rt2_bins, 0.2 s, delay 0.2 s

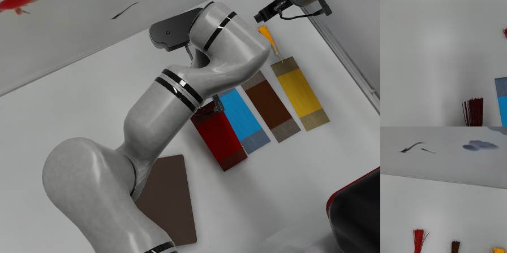R 474 -188 196, 40 6 -92, 17 -99 1, 29. L 377 47 168, 16 2 -99, -9 -100 -3, 5. Camera 169 172 806, 24 -13 -96, -48 -88 0

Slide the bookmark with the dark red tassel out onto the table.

0 128 128 128 128 128 128 136 131 127 127 128 127 128 255
